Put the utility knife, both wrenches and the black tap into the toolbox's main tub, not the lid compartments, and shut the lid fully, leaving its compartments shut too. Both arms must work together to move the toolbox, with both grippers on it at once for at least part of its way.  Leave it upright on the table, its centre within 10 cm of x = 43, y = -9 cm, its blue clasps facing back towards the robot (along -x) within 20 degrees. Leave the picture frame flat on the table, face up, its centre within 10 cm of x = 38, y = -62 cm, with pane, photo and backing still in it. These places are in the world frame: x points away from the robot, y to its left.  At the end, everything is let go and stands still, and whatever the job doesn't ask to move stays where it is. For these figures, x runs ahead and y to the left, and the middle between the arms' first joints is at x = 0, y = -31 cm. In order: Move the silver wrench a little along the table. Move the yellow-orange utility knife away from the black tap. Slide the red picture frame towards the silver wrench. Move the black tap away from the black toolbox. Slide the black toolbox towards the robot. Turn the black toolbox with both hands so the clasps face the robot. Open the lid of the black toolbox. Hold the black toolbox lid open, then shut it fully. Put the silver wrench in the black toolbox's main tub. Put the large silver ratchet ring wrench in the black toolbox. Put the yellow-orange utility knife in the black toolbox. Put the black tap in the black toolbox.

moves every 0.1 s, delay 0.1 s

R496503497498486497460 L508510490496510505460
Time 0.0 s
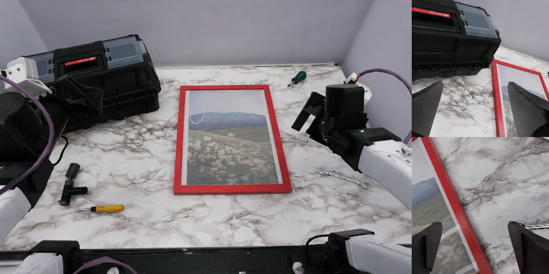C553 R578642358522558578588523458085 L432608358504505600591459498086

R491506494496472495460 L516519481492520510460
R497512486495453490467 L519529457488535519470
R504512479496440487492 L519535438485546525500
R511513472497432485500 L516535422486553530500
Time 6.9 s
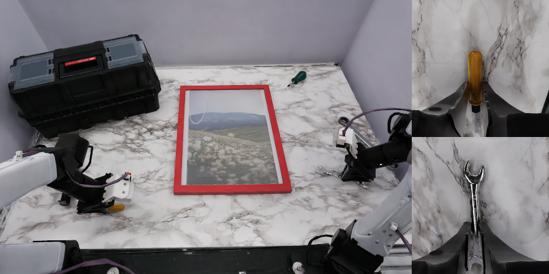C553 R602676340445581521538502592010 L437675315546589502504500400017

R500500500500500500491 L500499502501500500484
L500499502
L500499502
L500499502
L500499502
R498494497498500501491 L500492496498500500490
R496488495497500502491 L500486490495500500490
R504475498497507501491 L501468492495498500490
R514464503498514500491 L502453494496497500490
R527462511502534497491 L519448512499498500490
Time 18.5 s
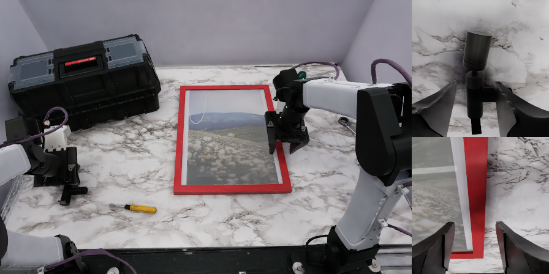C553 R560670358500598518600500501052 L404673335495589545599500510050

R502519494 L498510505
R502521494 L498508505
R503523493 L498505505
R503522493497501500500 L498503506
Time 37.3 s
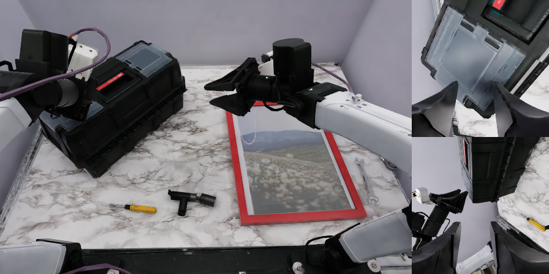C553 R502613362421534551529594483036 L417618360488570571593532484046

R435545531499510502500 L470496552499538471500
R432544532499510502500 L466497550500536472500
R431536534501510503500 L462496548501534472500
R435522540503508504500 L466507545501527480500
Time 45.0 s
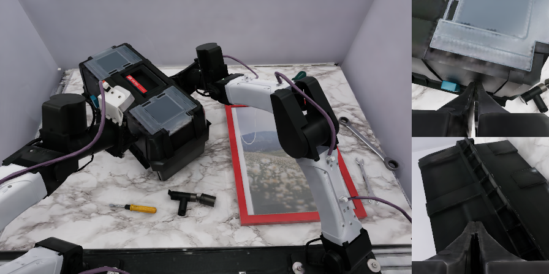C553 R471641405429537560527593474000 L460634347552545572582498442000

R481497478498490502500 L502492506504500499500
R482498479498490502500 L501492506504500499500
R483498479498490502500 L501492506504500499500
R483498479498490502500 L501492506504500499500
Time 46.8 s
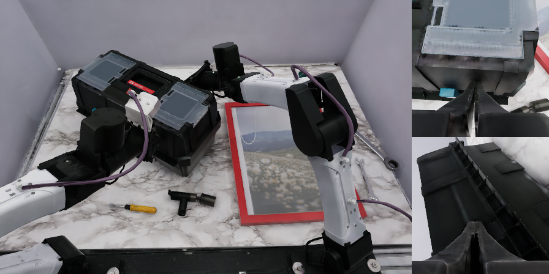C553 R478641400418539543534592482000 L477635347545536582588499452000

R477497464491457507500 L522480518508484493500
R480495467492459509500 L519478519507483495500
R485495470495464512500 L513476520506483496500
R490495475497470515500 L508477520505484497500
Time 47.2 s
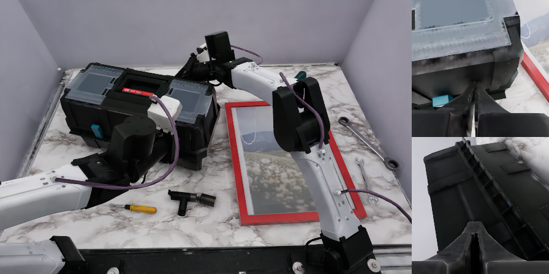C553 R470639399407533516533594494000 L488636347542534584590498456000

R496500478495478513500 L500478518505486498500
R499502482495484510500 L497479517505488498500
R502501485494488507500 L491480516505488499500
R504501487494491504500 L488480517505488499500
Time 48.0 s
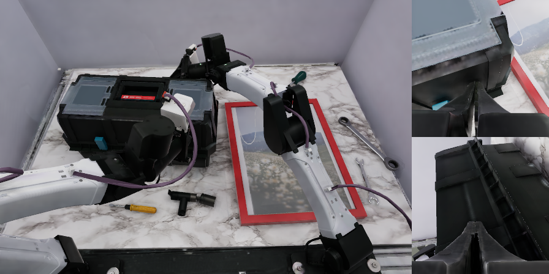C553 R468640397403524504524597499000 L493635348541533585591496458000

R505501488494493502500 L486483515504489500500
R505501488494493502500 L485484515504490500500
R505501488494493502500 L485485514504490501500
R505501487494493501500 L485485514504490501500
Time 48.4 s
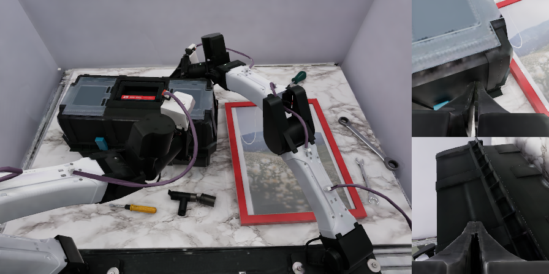C553 R468640397403523504523597499000 L493634348541533585591495458000

R505501487494493501500 L485486514504490501500
R507499497494497503500 L486488507503491501540
R509497507495500505500 L488491500503492500540
R516496529497508508500 L489500482499493498540
R524496550499515510500 L485510469495492497540
R540502564504520511500 L483518467481480482540
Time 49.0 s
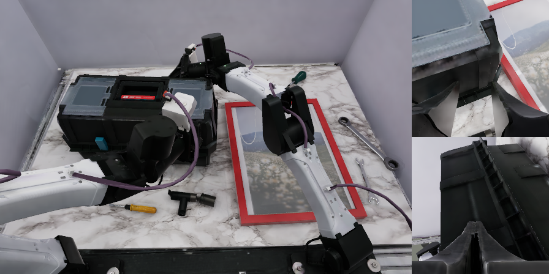C553 R467638398402518504518598497000 L495632345542529586591490459055

R557510574507524510500 L483529469467469469530
R575523553507520505500 L479539481455459461508
R592531534506515502500 L478541485450455457500
R587530517502512499500 L481536486449454455500
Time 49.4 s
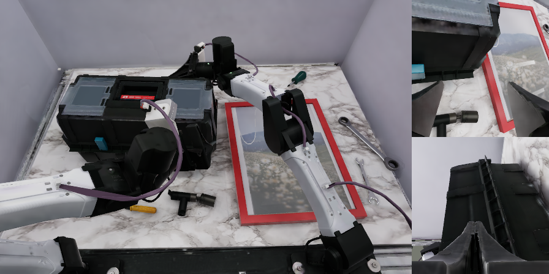C553 R478649408402512513512599496000 L496634337535539585583445491084

R572505507505508500500 L480536488448453455500
R545476502511505502500 L480535492451458459500
R527463497513502503500 L479534496455462464500
R517465496511502502500 L480531503468474480500
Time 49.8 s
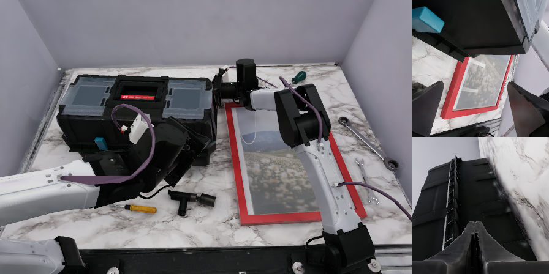C553 R491658405402514514513599490000 L496639337530557577541420543084

R515475496507503501500 L482526508479485493500
R516483502505505500500 L484522505487492503500
R518485507504506500500 L485517500491496506500
R518484510505506500500 L487514495493498507500
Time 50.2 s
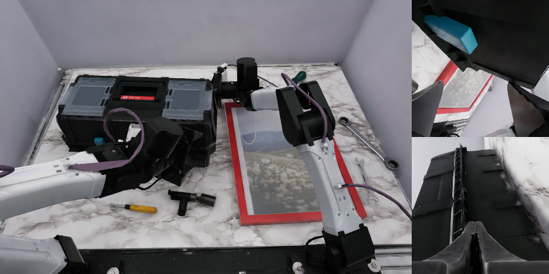C553 R491656401402513512512599493000 L495642340529563572526422558084

R518483510505506500500 L485514495493498507500
R518483511504506500500 L485514495494498508500
R518483511504506500500 L484514495494498508500
R516483511504505500500 L484515495494498508500
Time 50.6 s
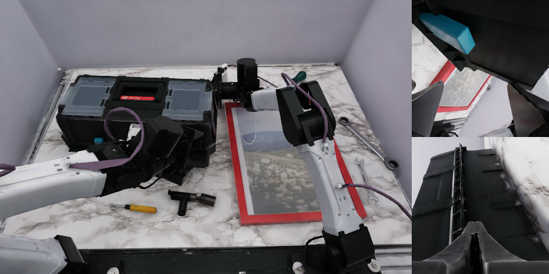C553 R491656401402513512512599493000 L495642340530563571525423558084

R513485510504504500500 L485515495495498508500
R511489509503504500500 L487512495495499507500
R509498508501503500500 L491509495497499506500
R505506505 L494506496498500504500
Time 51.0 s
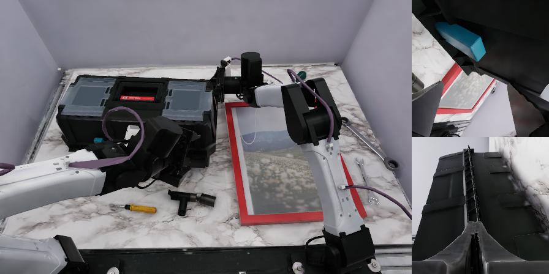C553 R494650403402511515511599498000 L492644339525568569528427562084

R501509503 L497503498
R498509501
R498508500
R498508500
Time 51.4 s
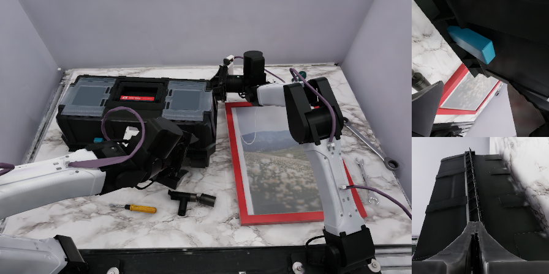C553 R495650403402511516511599498000 L491645339524569568529428563084

R498508500
R499508500
R499508500
R500507500
R500507500
R500507500
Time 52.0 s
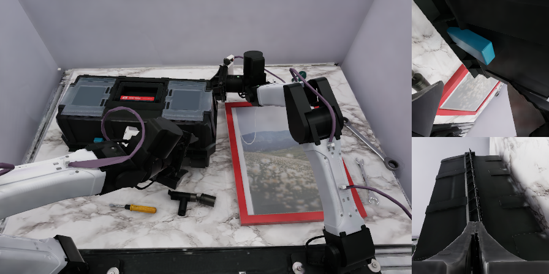C553 R495650404402511516511599498000 L491645339524569568529428563084

R500506500
R500503500
hold
R500498500
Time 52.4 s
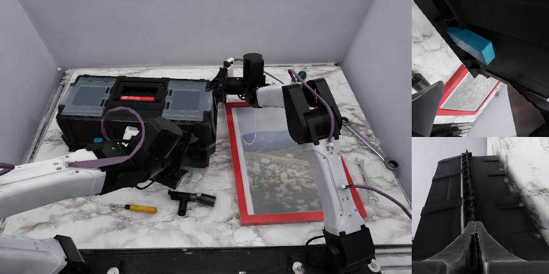C553 R495652404402512517512599497000 L491645339524569568529428563084

R500498500
R494499484497493501500 L501498507
R489500469494485502500 L502497514501500499500
R485501458492480503500 L501492520504497497500
R481502450491477503500 L501487524506494496500
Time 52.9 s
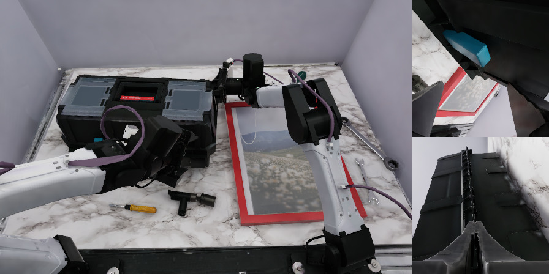C553 R494652401401511512511599496000 L491645341524569569530427562084

R484503460492482502500 L500481527508491494500
R484503464493484502500 L499475532511489492500
R485503465493484502500 L498470536513487491500
R485503465493485502500 L497466540514485490500
R485503466493485502500 L495461542514485490500
R485503467494486502500 L494456543514484491500
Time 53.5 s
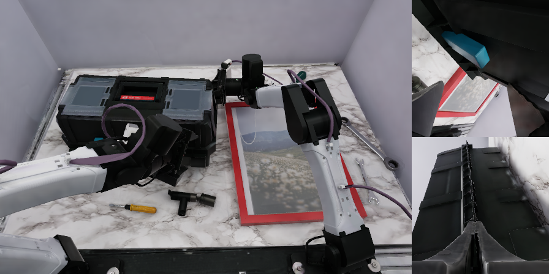C553 R494652401401511512511599495000 L491645341524569569530427562084

R486503468494486501500 L492445549517481493500
R486503468495486501500 L491437554519478494500
R486503468495486501500 L492437557530474492500
R486502468495486501500 L493444558538471490500
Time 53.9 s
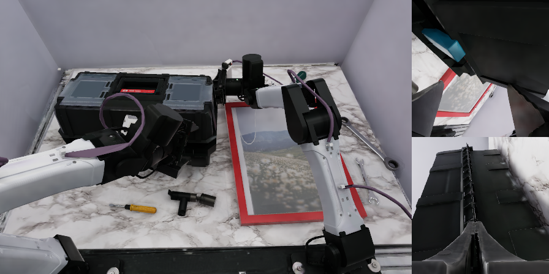C553 R494652402402511514511599495000 L492634346522563575526423558084

R486502468495485501500 L491473546534475494500
R487502469495486501500 L489502530525481499500
R487502469495486501500 L487515516513487503500
R487502469495486501500 L486518510506491505500
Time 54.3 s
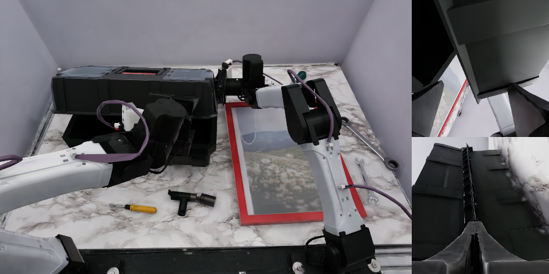C553 R494652402402511513511599495000 L494625355514538592511408536084

R487502469495486501500 L485518508501492506500
R487502469495486501500 L485520505499494506500
R487502469495486501500 L486521504498494506500
R487502469495486501500 L487522503498495506500
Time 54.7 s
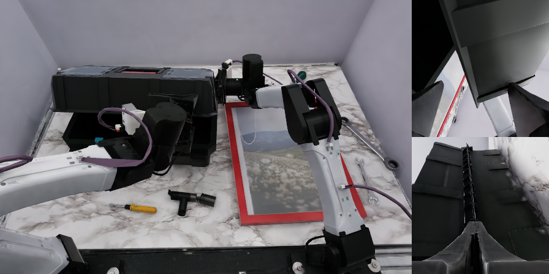C553 R494652402402511513511599495000 L493624357511532594509406531085

R487502469495486501500 L487523503497495506500
R487502469495486501500 L487523502497496507500
R487502469495486501500 L487522502496496507500
R487502469495486501500 L487523502496496507500
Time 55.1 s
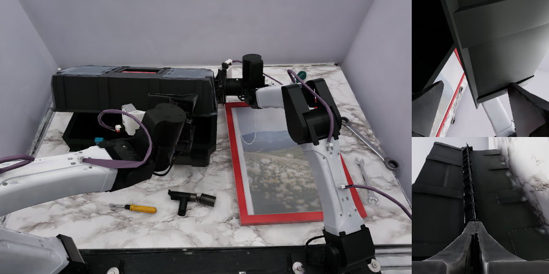C553 R494652402401511513511599495000 L493624357511531594508405530085

R487502469495486501500 L487523502496496507500
R487502469495486501500 L488522501496496507500
R487502469495486501500 L488522501496496508500
R487502469495486501500 L487522501495496508500
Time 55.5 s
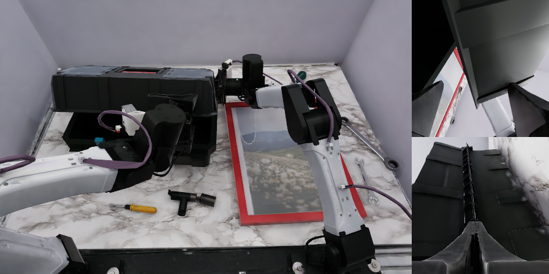C553 R494652402401511513511599495000 L493624357511531595508405530085

R489502480497491501539 L489507502500501502460
R492501490499496500539 L491492503504507497460
R498499501501501499532 L480487505506507497462
R505496512503506499500 L471480508507507496489
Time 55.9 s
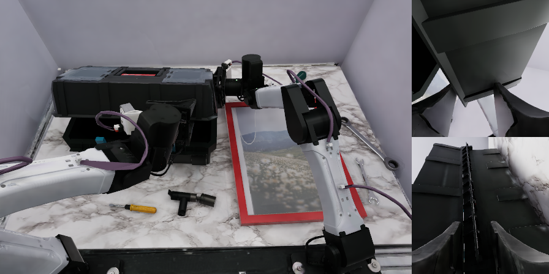C553 R494653402402511513511599495038 L492623357514528595507404528045

R517495512503506500500 L457474514508502496493
R529495509502505501500 L448469518509498496500
R546496504502504501500 L445467518510498495500
R560496502502504500500 L447469517510500496500
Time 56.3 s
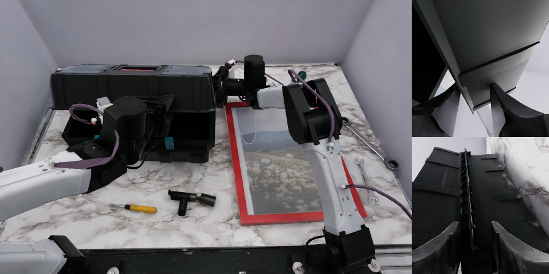C553 R499655405403512520511599493040 L474619363511524596505403524037

R573496493502504497500 L450471514509503496500
R578491485504503494500 L452473512509505496500
R576479466508500483500 L451472511510506497500
R573472452511496473500 L452472510510507497500
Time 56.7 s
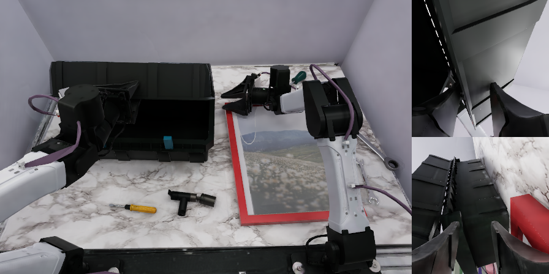C553 R524663404406521528517598486040 L453615369505520598502402520037

R567466443513494468500 L456472509512508498500
R566469439513494465500 L461471508513509498500
R567480435509495464500 L463460508520509500500
R569489435506496463500 L464447508526509501500
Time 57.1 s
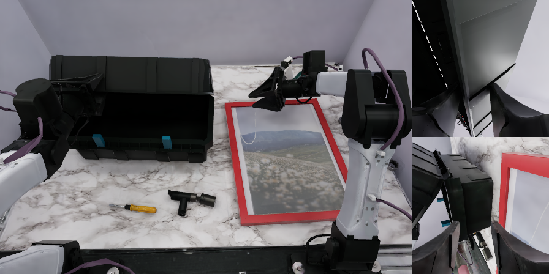C553 R545651393416543533546589502040 L432613373502516599499401516037

R569492435505497463500 L475442503541507501500
R568490436505497463500 L489439496554507501500
R568486437506497464500 L505461497546508500500
R568484439507497464500 L510482499533508499500
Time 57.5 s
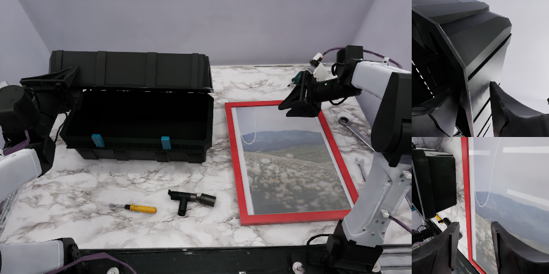C553 R564649380433564538570571505040 L421610377499496600500400496037

R569485440507497464500 L511481496524507499500
R568486440506497464500 L512480492515507500500
R569485443506497463500 L512482491510507500500
R569485445507497463500 L512483492508507500500
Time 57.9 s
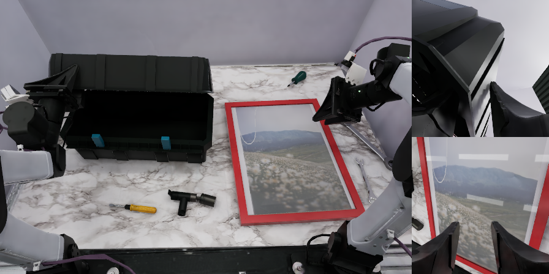C553 R589643365462579548592538510040 L421610378500478598499402478037

R567493448508498463500 L512484492507507500500
R563501450508499463500 L512484493507507501500
R552515459506501473500 L511484493507506501500
R545523469505503483500 L510484494507506501500
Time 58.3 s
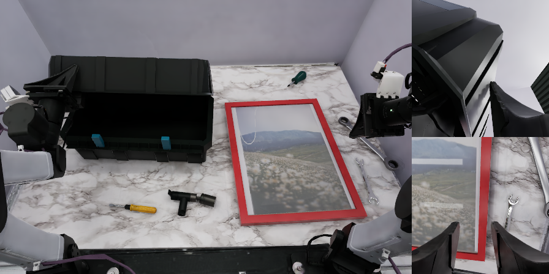C553 R609643349490583555599507508040 L421609378500477597498403477037

R539533480505505490500 L509485494506505501500
R533541485504506493500 L508487495505504501500
R525545488503505495500 L505490497504502500500
R521545491503504497500 L502493498
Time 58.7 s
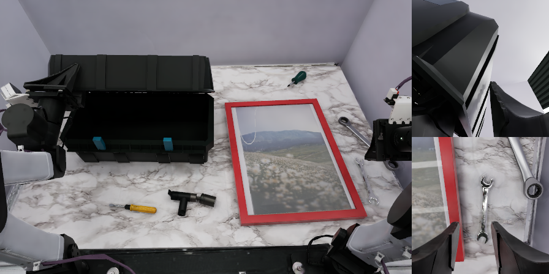C553 R619656341500583556600501500040 L423607377504473596498404473037

R515538491501503499500 L500494499
R508529491500502500500 L499496499
R503514496 L498497500
R501504500 L499497500
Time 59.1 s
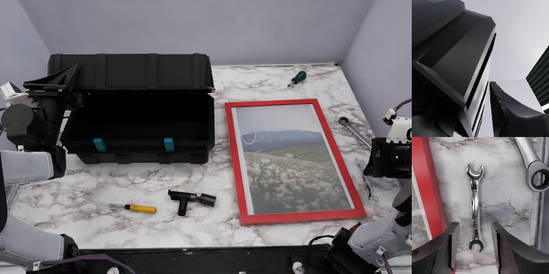C553 R622667338502584554600502495040 L423606376505472596498404472037

L499497500
L499497500
R498501498 L499497500
R498502498 L499498500
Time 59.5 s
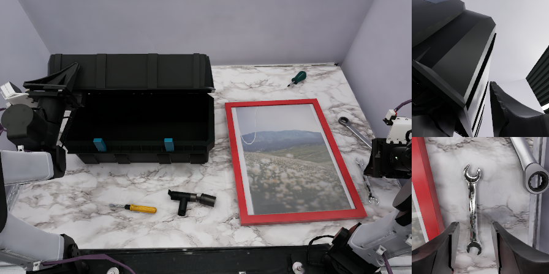C553 R623667339503583555600500495040 L423606376505472596498404472037

R497502497 L499498500
R497501498
R498500499
hold
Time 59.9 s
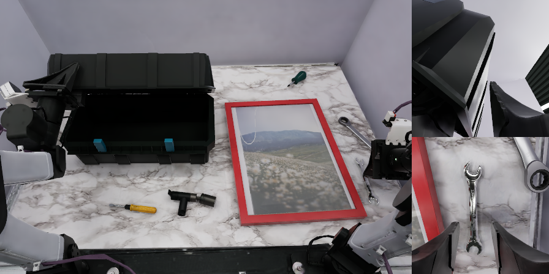C553 R622668338502584555600500495040 L423606376505472596498404472037

R499499501
R498499501
R498499501
hold
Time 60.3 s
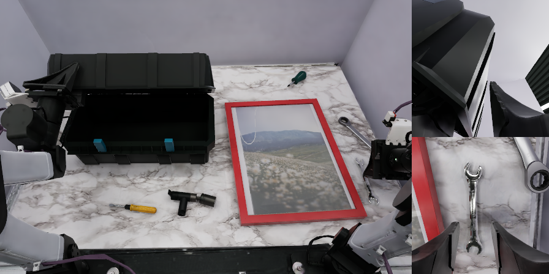C553 R622668338502583555600501496040 L423606376505472596497404472037

hold
R502504502501500499500 L498501500500497501495
R504510504502500498500 L496502500501493501495
R503519503 L497504499501493501495
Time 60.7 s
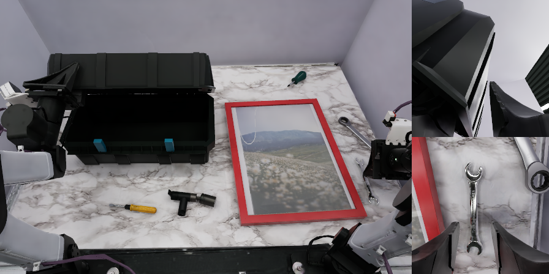C553 R622668338502583556600500496040 L423606377503472596497404472033

R501527502 L498507499500494501492
R499526500500500500500 L500509498500496501495
R499522500499500501500 L501510499499498502492
R502511502 L502510500499500502492
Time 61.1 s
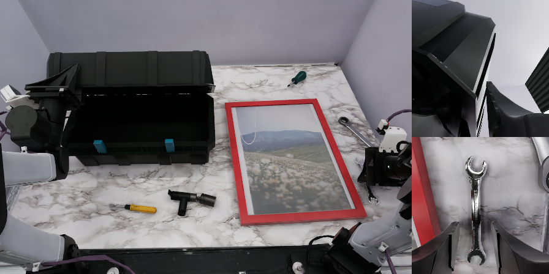C553 R621676337501584554600502496040 L423606376498471596498404471027

R503505503 L502511501499500502495
R501504502 L502511501499501502492
R500504501 L502513502498501502492
R500504501 L502509506499501502492
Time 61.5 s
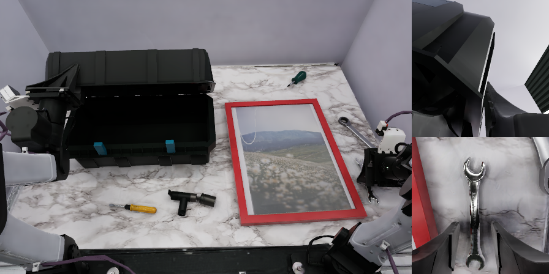C553 R621677338501583555600501496040 L423605376498469595499405469020

R500504500 L501507512499501501492
R500504500 L502503525499501501493
R499504499 L501497537500501500495
R498504498 L501502549495501499495
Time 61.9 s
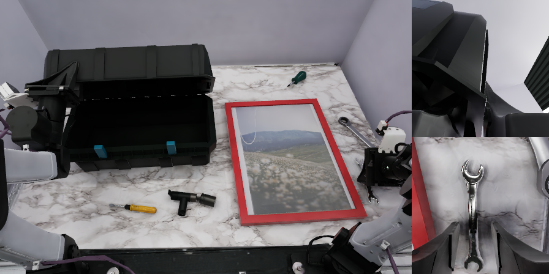C553 R622677338502583556600500496040 L422602379498464593501407464016

R498504498 L501510554488501498506
R498504497 L502518554479501498500
R497504497 L503522554472501499500
R497504497 L503513545476501499500
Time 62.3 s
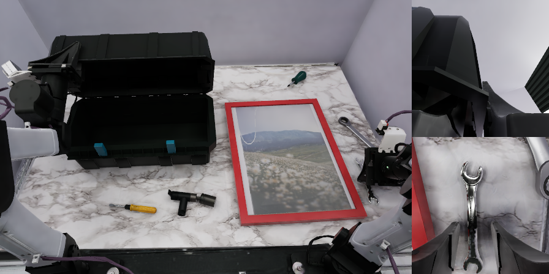C553 R622677339502583556600500496040 L422598393499471596500404471017

R497504497 L502504535483501500500
R498504496 L502505522489500500500
R498504496 L502505514494500500500
R498504496 L502504510497501500500
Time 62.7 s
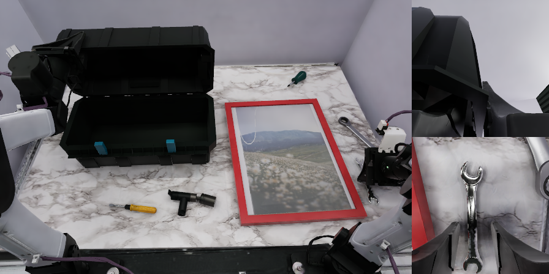C553 R622677339502583556600500496040 L422598399498484599500401484017

R497504497 L502504509
R497504497 L502504508
R497504497 L502504508
R498504496 L502504507
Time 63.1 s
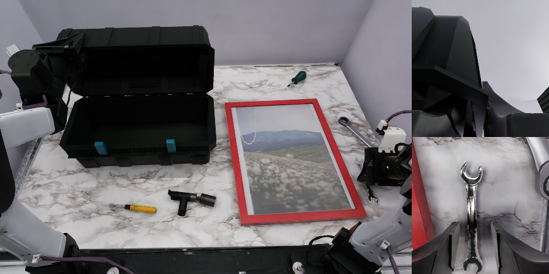C553 R622677339502583556600500496040 L422598400498485599500401485017

R498504496 L502504506
R498504496 L502504503
R497504496 L502504502
R497504497 L501504501
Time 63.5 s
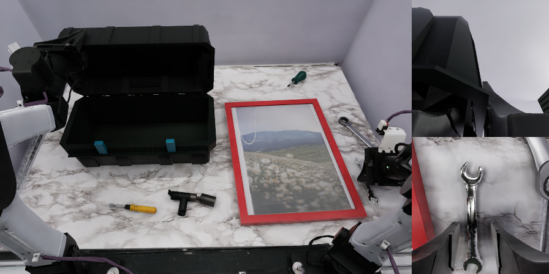C553 R622677339502583556600500496040 L423598401499485599500401485017

R497504497 L501504500
R497504496 L501503500
R498504496 L501503500
R498504496 L501503500
R497504496 L501503500
R497504496 L501503500
R497504496 L501503500
R498504496 L501503500
R497504496 L501503500
R497504496 L501503500
R497504497 L501503500
R497504496 L501503500
R497504496 L501503500
R497504496 L501503500
R497504496498500501461 L500503500
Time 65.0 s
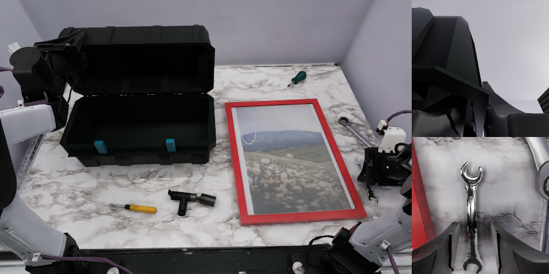C553 R622677339502583556600500496040 L423598401499485599500401485017

R497504496498500501461 L500503500
R496504496498500502475 L500503500
R496504495498501502491 L500503500
R496504495498501502491 L500503500
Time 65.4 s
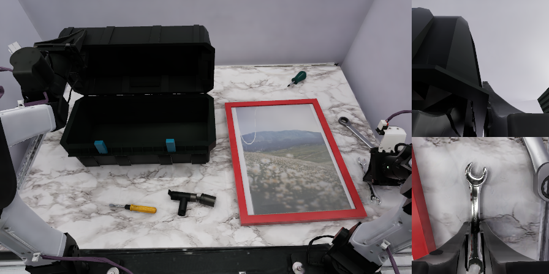C553 R623677339503582557600499497010 L423598401499484599500401484017

R496503495498501502491 L500503500
R496504495 L500503500
R496504495 L500503500
R496504495 L500503500
R496504495 L500503500
R491499491496500504491 L500503500
R486494487494500506491 L500503500
R484475485493500507491 L500503500
R484455485493500508491 L500503500
R482432497497496505491 L500503500
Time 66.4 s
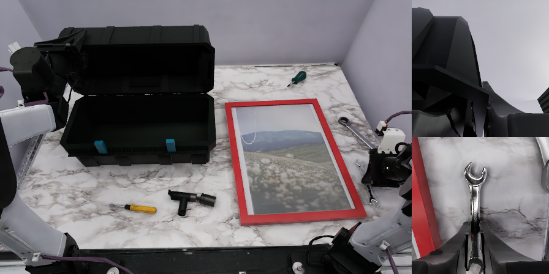C553 R618675335497586551600506496010 L423598401499484599500401484017

R484413512503492500491 L500502500
R466422527509481498491 L500503500
R445439535512471499491 L500502500
R427459535511464501491 L500502500
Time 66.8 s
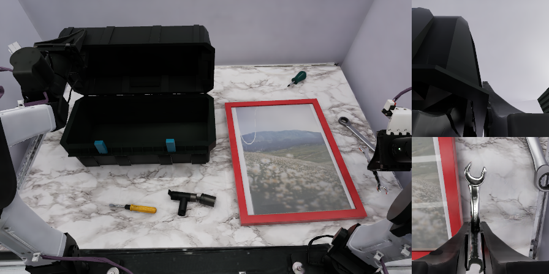C553 R614657339493584553600505506010 L423598401499484599500401484017

R423466534511463502491 L500502500
R425463537513463502491 L500502500
R427458540515464502491 L500502500
R426458540516463502491 L500502500
